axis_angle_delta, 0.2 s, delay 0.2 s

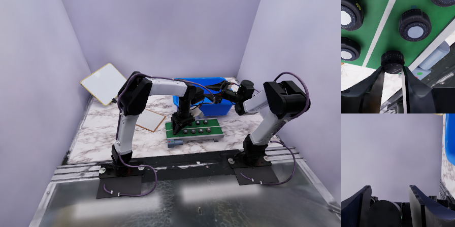R 301 -139 217, 57 82 5, -4 9 -100, 46. L 166 33 77, -2 2 -100, -90 -44 1, 22. Camera -386 112 710, 73 -6 -68, -8 -100 0

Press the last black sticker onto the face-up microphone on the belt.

right position: 0.0 0.0 0.0; rotation: 0.57 0.82 0.05 0.1; gripper: 4.6
left position: 0.2 -0.1 -1.1; rotation: 0.63 -0.77 -0.13 0.4; gripper: 1.2
